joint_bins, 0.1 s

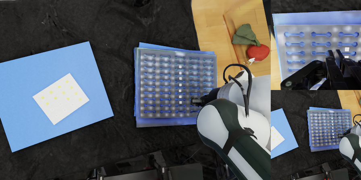R joints -19 13 2 -135 -4 148 -17, 483 -150 93, -1 -2 -100, -8 100 -2, 6. Camera 448 238 720, 10 -25 -96, 5 -96 26

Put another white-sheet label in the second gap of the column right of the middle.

127 132 128 129 128 131 128 0
